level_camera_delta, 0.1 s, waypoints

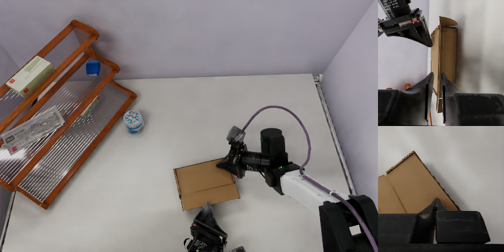R 108 848 305, -87 41 27, 38 20 90, 0. L 69 846 163, 51 23 83, 8 95 -31, 16. Camera 918, 1 89 46, 100 -1 0

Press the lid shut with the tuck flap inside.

R500499500500500500500 L486496492499498501501
